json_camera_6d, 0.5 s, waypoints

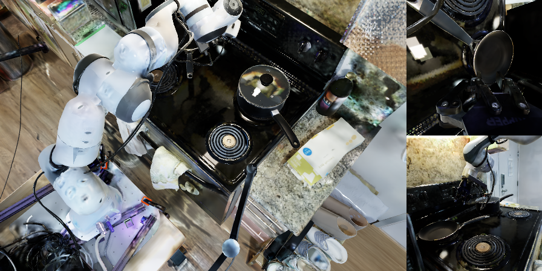R 1 -422 1274, -27 -5 96, -44 -88 -17, 37. Camera 1190, 0 -42 -91
{"arm": {"position": [0.001, -0.422, 1.274], "rotation": [-0.855, 0.472, -0.213, -0.445, -0.880, -0.165], "gripper": 0.037}}

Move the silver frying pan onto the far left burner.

{"arm": {"position": [0.003, -0.424, 1.275], "rotation": [-0.854, 0.475, -0.213, -0.447, -0.879, -0.169], "gripper": 0.038}}
